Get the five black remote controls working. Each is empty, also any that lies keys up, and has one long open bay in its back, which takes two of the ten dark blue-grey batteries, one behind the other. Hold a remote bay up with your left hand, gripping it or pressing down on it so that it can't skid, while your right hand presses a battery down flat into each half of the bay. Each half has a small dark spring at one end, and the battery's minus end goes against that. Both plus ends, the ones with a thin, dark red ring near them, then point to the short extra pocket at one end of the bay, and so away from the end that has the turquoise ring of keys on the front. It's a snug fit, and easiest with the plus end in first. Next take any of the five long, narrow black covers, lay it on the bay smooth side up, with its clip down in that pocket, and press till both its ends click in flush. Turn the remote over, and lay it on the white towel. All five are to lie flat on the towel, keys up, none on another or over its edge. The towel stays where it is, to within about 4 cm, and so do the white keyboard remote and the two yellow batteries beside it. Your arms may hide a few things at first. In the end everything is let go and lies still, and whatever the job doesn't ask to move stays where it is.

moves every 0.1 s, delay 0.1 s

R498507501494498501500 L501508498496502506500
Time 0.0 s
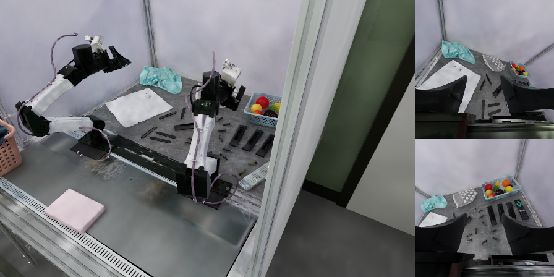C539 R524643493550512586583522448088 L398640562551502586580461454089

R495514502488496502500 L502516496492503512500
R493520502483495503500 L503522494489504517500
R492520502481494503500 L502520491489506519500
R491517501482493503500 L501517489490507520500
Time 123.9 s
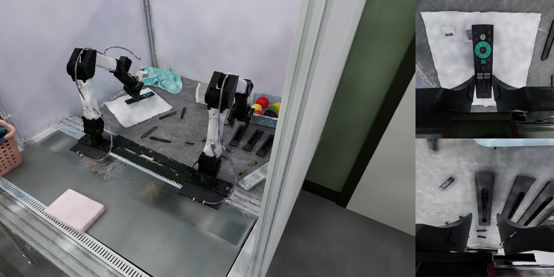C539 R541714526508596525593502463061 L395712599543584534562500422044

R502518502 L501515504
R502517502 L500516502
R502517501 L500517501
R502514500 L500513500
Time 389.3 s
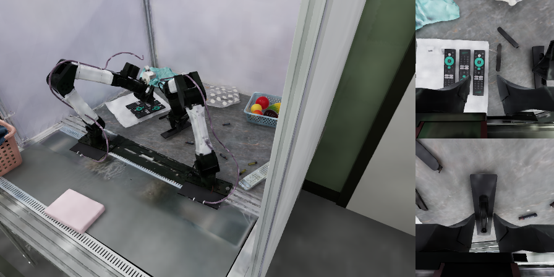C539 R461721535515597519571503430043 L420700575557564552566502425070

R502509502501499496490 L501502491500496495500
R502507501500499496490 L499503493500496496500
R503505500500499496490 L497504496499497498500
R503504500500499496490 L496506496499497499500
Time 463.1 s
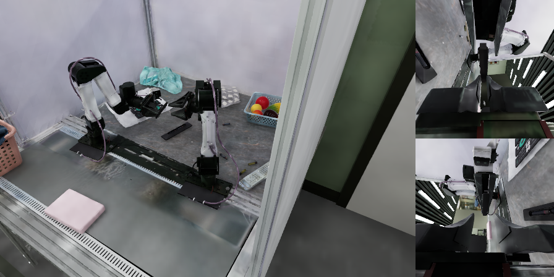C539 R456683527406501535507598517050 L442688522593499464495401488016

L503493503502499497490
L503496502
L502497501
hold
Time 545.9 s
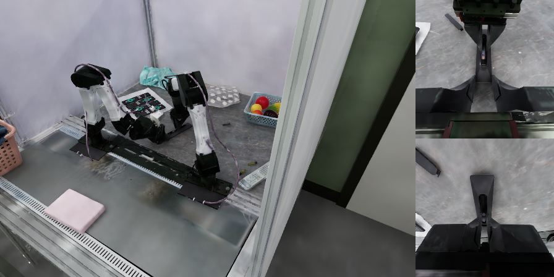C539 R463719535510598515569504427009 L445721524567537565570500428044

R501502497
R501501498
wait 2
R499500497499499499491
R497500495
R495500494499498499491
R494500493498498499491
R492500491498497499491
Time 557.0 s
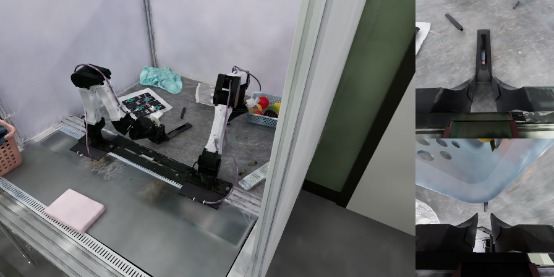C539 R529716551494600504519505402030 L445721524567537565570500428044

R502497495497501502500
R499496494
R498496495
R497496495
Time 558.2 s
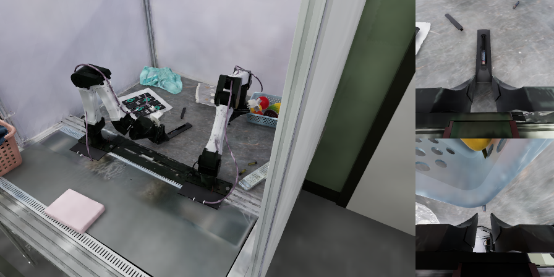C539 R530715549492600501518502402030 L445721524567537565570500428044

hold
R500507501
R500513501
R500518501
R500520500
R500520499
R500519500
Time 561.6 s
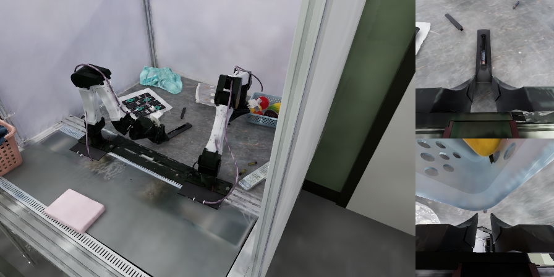C539 R530716550493600503518504402030 L445721524567537565570500428044

R500497499
R500498499
R500498500
R501498501
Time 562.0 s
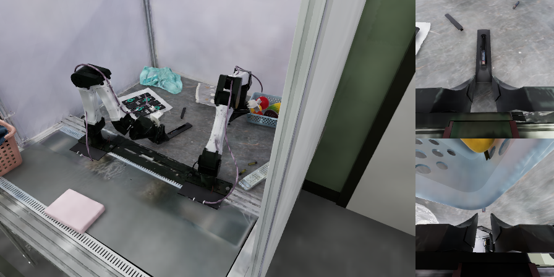C539 R530716549492600501518503402030 L445721524567537565570500428044

R501498501
R500498501
R500498501
R500498501
R500498501
R500498501
R500505501
R501511501
R501516501
R500518500
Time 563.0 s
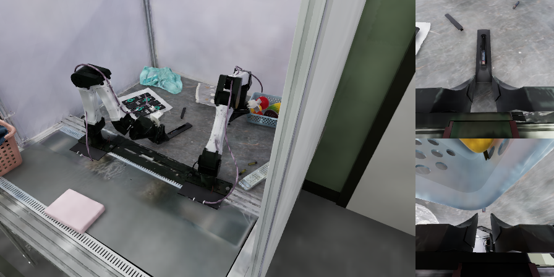C539 R530716549492600501517502402030 L445721524567537565570500428044

R500518500500501500500
R501517501
R500518499
R498518497
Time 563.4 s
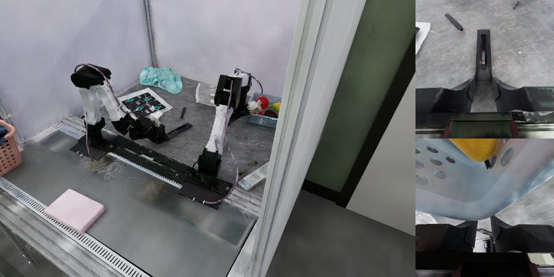C539 R531719550494600503517504402030 L445721524567537565570500428044

R497518496
R497518496
R497517495
R497516495498500502500
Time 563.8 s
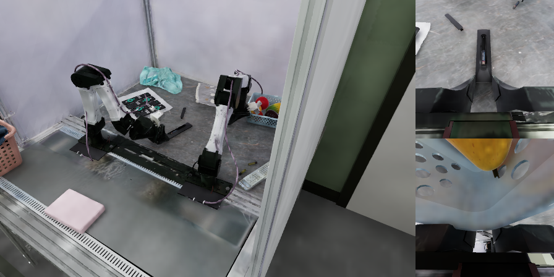C539 R531720551494600504517505402030 L445721524567537565570500428044

R497516494497500502500
R496516493497500502500
R496516493497500502500
R496516493497500502500
R497515493497500502500
R497515494496500502500
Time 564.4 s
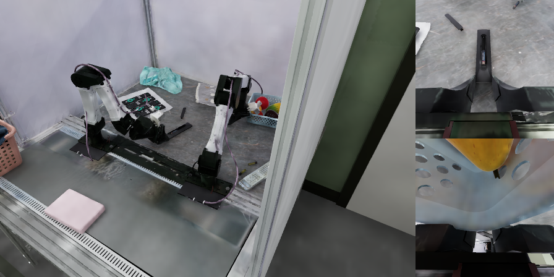C539 R531721551495600505517506402030 L445721524567537565570500428044

R496515493496500503500
R496515493496500503500
R496515493496500503500
R496515493496500503500
R496515493496500503500
R496515493496500503500
R496515493496500503500
R497503496499500501500
R498491498502500500500
R497484495499500502500
R496478493496500503500
R496478493496500503500
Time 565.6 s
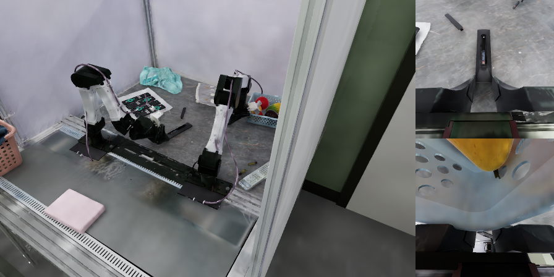C539 R531720551495600505517506402030 L445721524567537565570500428044

R498482495497500502500
R498493495497500501500
R499497496
R500497499
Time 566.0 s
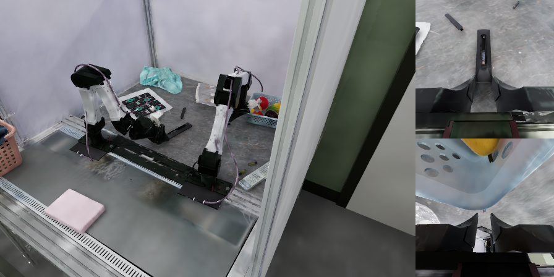C539 R530716549493600502517504401030 L445721524567537565570500428044

R501497501
R501498501
hold
hold
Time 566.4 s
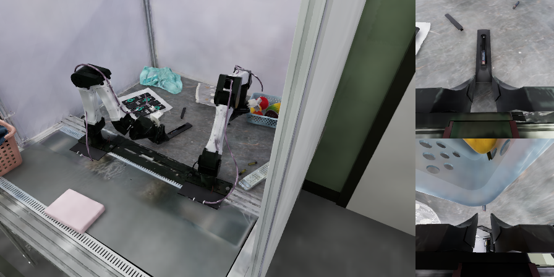C539 R530714549493600502517504401030 L445721524567537565570500428044

hold
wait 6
R501508501
R501514501
R501518501
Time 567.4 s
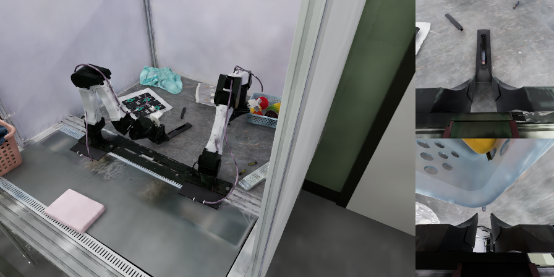C539 R530715549493600502517503401030 L445721524567537565570500428044

R501519500
R500519499
R500518499
R500517499
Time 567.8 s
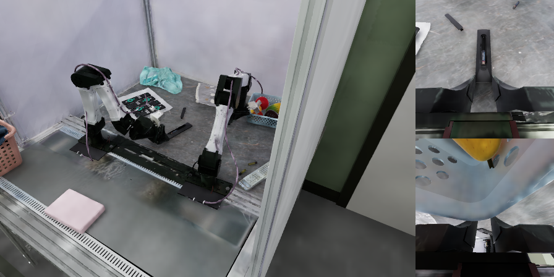C539 R530718549493600502517503401030 L445721524567537565570500428044

R499515498
R499515497
R499516496
R498517495
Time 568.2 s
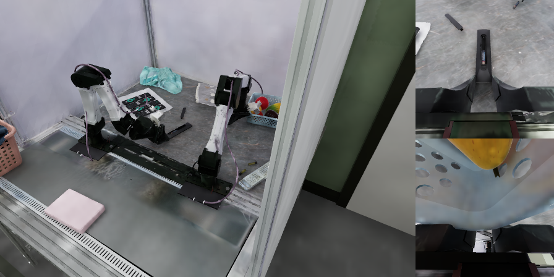C539 R531720550494600503517504402030 L445721524567537565570500428044

R498516495
R498516495
R498516494
R498516494
R498516495
R498516494
R498516494
R498516494
R498516494
R498516494
R498516494
R498516494
R498516494
R499504497501500500500
R500493500504500499500
R499486497500500500500
R498479493497500502500
R498479494497500502500
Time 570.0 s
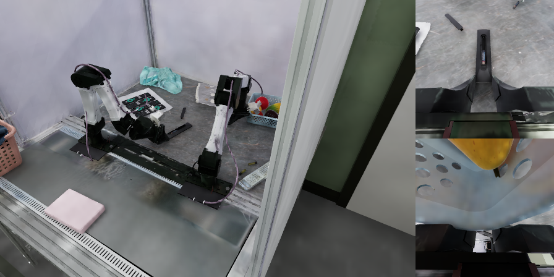C539 R531720550494600504517505402030 L445721524567537565570500428044

R499485496
R497495493497500501500
R497500493497500501500
R498500496
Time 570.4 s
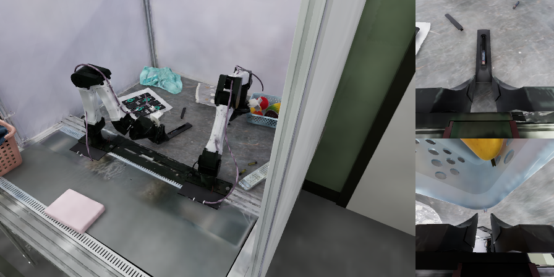C539 R531715550494600503517504401030 L445721524567537565570500428044

R498500497
R499500498
hold
hold
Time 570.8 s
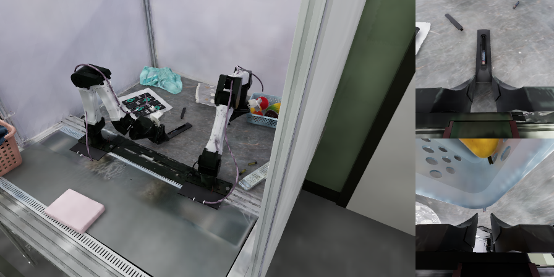C539 R530715550493600502517503401030 L445721524567537565570500428044

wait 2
R499508500500499500500
R499514501500498500500
R498519501500497500500
R498520502500497500500
R499519502501497500500
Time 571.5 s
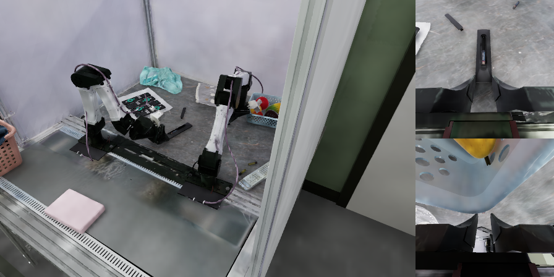C539 R530716549493600501516502401030 L445721524567537565570500428044

R500517503501497500500
R499517501501497501500
R497515501500497501500
R497514500
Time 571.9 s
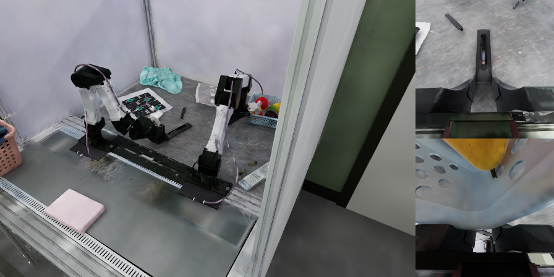C539 R531720550494600502517503402030 L445721524567537565570500428044

R496516499
R497517498
R497517498
R497517498
R497517498
R497517498
R497517498
R496517498
R496517498
R497517498
R497517498
R497517498
R497517498
R497517498
R497517498
R497504500502497500500
R498492503505497499500
R498488501505498494500
R497483500504499489500
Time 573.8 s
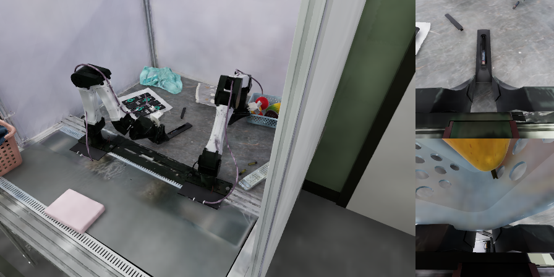C539 R531720550494600503517504402030 L445721524567537565570500428044

R497481498503500484500
R497478499502501480500
R499479501503501484500
R503481504504501488500
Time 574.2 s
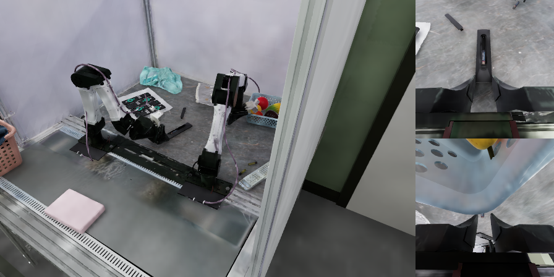C539 R529719548502600502519501402030 L445721524567537565570500428044

R506485503504502492500
R506488503503501494500
R505488503504501495500
R505488503504500495500
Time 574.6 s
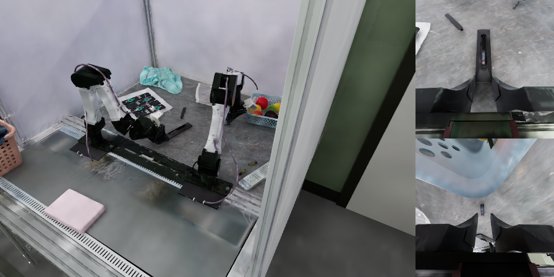C539 R529718548509600501518499402030 L445721524567537565570500428044

R504488503504500496500
R503489503503500497500
R502494503
hold
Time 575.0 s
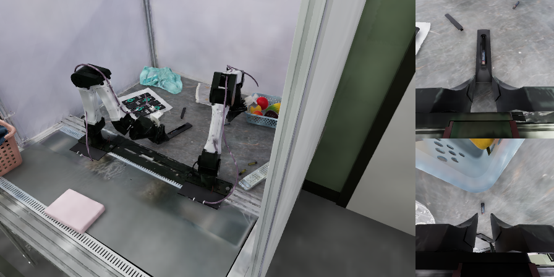C539 R530714549512599504518502402030 L445721524567537565570500428044

R499503501
R499503501
R499503501
R499503501
R499503501
R499502501
R499502501
R499502501
R499502501
R499510502
R499516502
R499521503
R499522501
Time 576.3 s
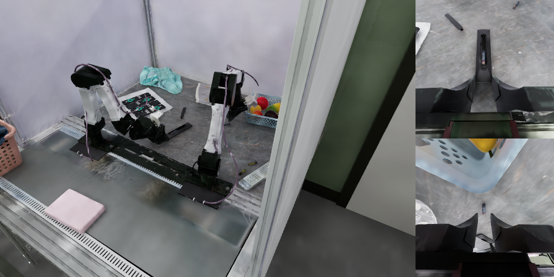C539 R530715550513599506518503402030 L445721524567537565570500428044

R498523498
R498522496
R498521496
R498518496
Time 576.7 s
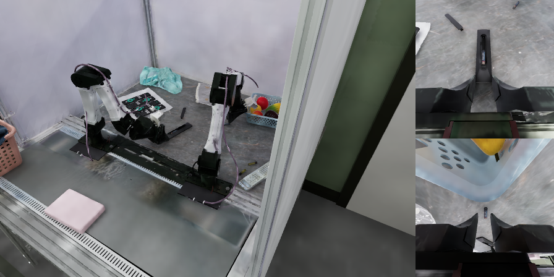C539 R531718551513599506518504402030 L445721524567537565570500428044

R498519495
R498519495
R497518494
R497516494
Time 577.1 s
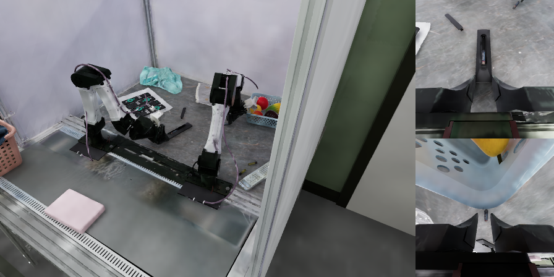C539 R531721551514599507518504402030 L445721524567537565570500428044

R497513494
R497512494
R497511494
R497512494497500501500
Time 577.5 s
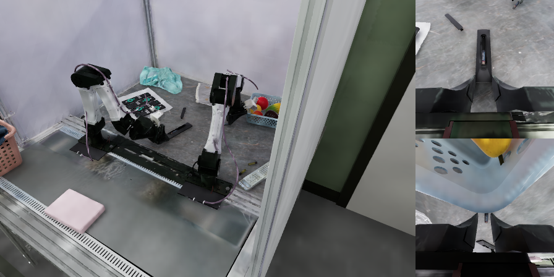C539 R531721551514599507518504402030 L445721524567537565570500428044

R497510494
R498507496
R499502498
R499502498
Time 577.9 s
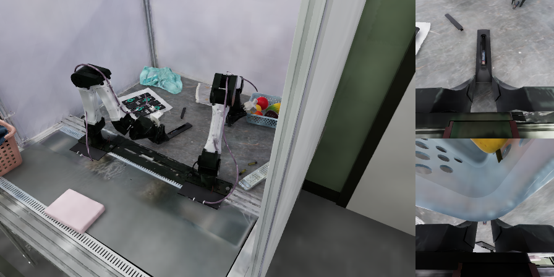C539 R530724550513599505518502402030 L445721524567537565570500428044

R499503498
R499502498
R499503498
R499502498
R499502498
R499502498
R500502498
R499502498
R499502498500500501469
R499502498500500501469
R500502501500500501480
R500502503501500501491
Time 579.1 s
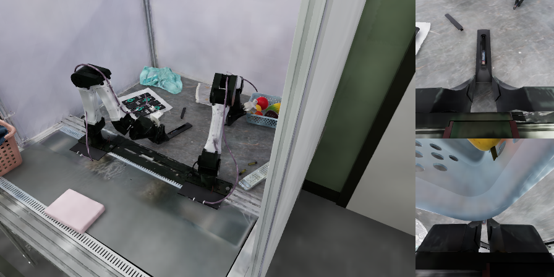C539 R530724549513599504518501402009 L445721524567537565570500428044

R500502503501500501491
R500502503501500501491
R499486506505500499491
R498470509510500498491
R484464508511496496491
R471458507512492494491
R463454507513489492491
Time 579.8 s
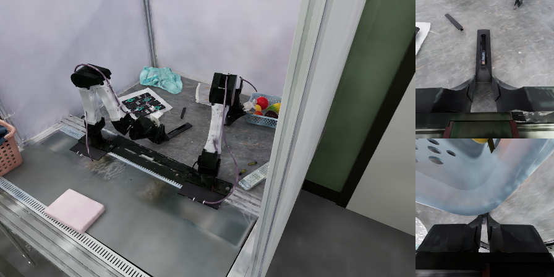C539 R529723548513599505518503402009 L445721524567537565570500428044

R461453508513488491491
R464456507513489490491
R467460505512490490491
R480468504510494492491
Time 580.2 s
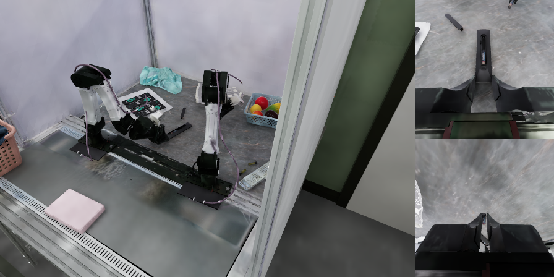C539 R513716548517597515534509406009 L445721524567537565570500428044

R479470504510494492491
R477470505510493492491
R469470503511491491491
R475470505510493492491
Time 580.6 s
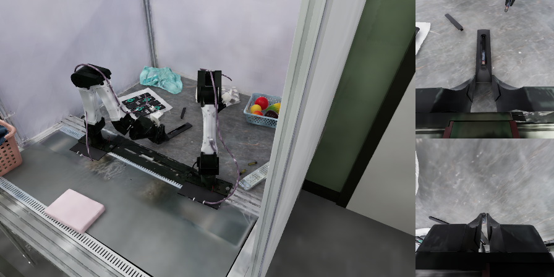C539 R503714547521596520543509410009 L445721524567537565570500428044

R474470505511493493491
R475472505512494492491
R469474503512492491491
R461475503512490491491
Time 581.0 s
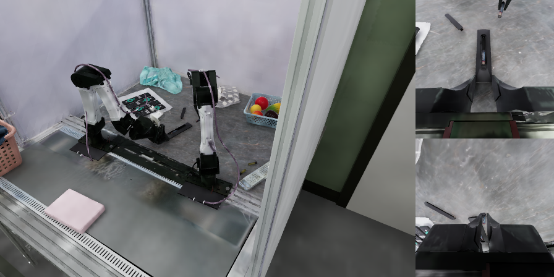C539 R493712546524594526552510415009 L445721524567537565570500428044

R458475505513490492491
R464476506513491492491
R479477507512495494491
R485480507510497494491
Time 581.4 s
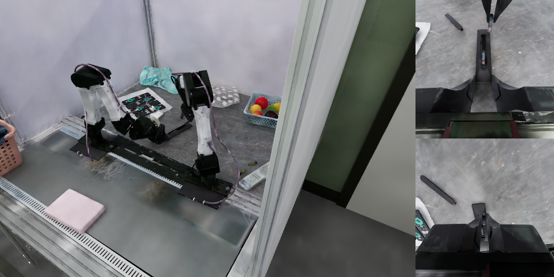C539 R479712544526591533563510423009 L445721524567537565570500428044

R490484508508498495491
R491487507507498494491
R491490506506498495491
R496494506504499496491
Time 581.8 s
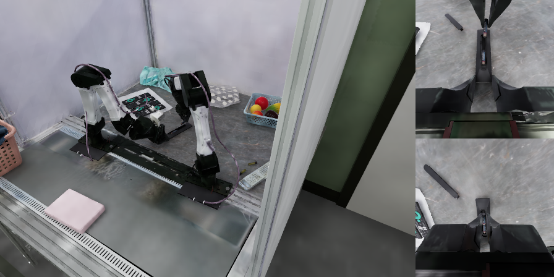C539 R472712543528588538568510427009 L445721524567537565570500428044

R501497507503500496491
R505501507501501496491
R505502506500501496491
R505502506500501497491
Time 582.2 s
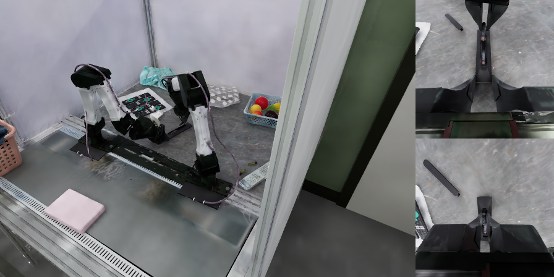C539 R471714543529588538569508428009 L445721524567537565570500428044

R504499506501501497491
R504495507502501497491
R504492507503501498491
R504491508503501498491
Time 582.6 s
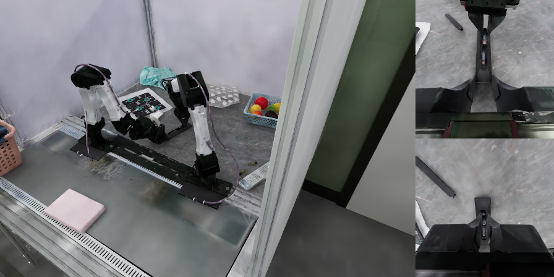C539 R471717543530589536569506428009 L445721524567537565570500428044

R503490508503501498491
R503490508503501498491
R503490507503501498491
R503490507503501498491
R502490507503500499491
R501492506
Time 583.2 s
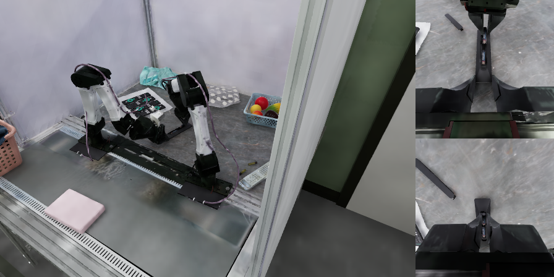C539 R472716543531588536569505428009 L445721524567537565570500428044

R501495502
R501497500
R501498500
R501498500
R500498500
hold
R499498500
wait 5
R500502499499500500491
R500505499
R500507499498500499491
R500509498
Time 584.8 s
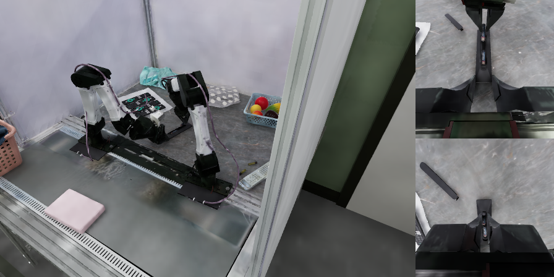C539 R472715544532587538569506428009 L445721524567537565570500428044

R501512497497500499491
R502515497496500499491
R502515497496500499491
R501515497496500499491
R500514497496500499491
R500514497496500499491
R500513497497500499491
R500512497497500499491
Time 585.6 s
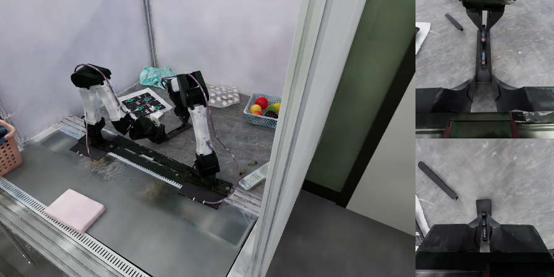C539 R472716544532587537569505428009 L445721524567537565570500428044

R500511497
R501507498
R501504499
R501502499
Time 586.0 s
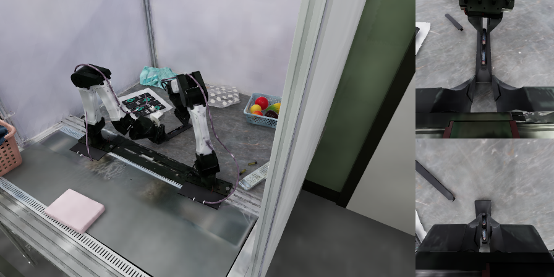C539 R472718544533588535569503428009 L445721524567537565570500428044

R500502498
R500502498
R500502498
R500502499
R500502499
R500502499
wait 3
R498501497
R496501495499499500491
R494501493498498499491
R492501492498497499491
R492501491498497499491
R492501491498497499491
R492501491497497499491
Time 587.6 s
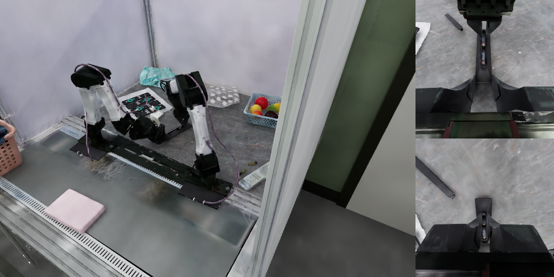C539 R471718543532588535570502429009 L445721524567537565570500428044

R494501492498498499491
R495501493
R497500495
R498500496
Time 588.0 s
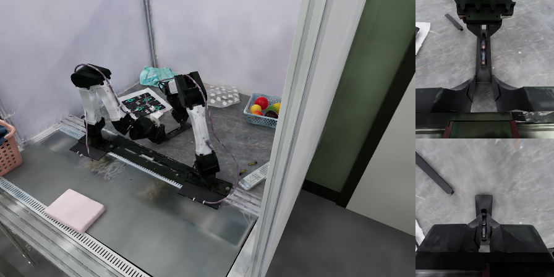C539 R469719542532588535571501430009 L445721524567537565570500428044

R498500496
R498500496
R498500496
R498500496
R498500497
R498500497
R498500498
